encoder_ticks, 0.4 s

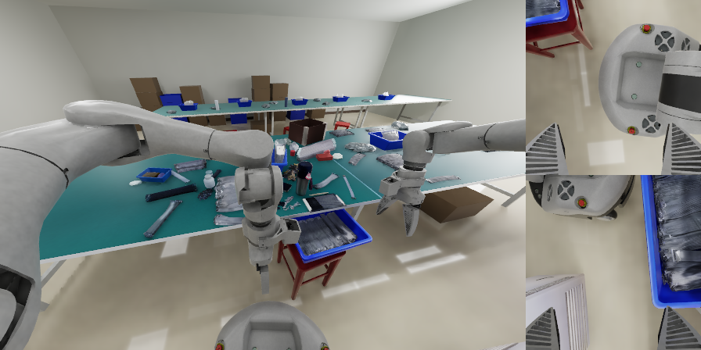R joints 66 -61 -144 -72 19 10 77, 452 -495 115, -21 -4 -98, 96 17 -21, 119. L joints -46 29 101 -126 -144 73 54, 272 37 120, 0 0 -100, -99 -13 0, 119. Base. Camera 52 26 628, 82 2 -57, 2 -100 -1
2795,1352,414,1234,2259,2158,2929,119,1528,2382,3202,610,405,2877,2664,119,0,0,2048

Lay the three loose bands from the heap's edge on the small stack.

2795,1352,414,1234,2259,2158,2929,119,1528,2382,3202,610,405,2877,2664,119,17,9,2047
